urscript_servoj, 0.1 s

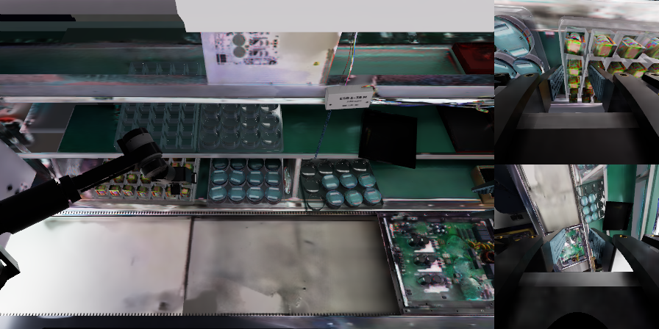R joints 52 -1 -109 103 122 -56, 303 -483 502, 30 1 -95, 93 -21 29, 37. L joints 15 75 -65 123 -67 -59, 576 156 92, 42 2 -91, -3 100 1, 39. Camera 58 -63 1016, 53 0 -85, 0 -100 0
servoj([0.9072, -0.0149, -1.8981, 1.7924, 2.1362, -0.9695]) # right
rq_move(143) # right
servoj([0.2646, 1.3121, -1.1378, 2.1543, -1.1615, -1.0316]) # left
rq_move(136) # left

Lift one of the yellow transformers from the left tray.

rq_move(137) # right
servoj([0.2656, 1.3279, -1.1191, 2.1561, -1.1629, -1.0380]) # left
rq_move(129) # left
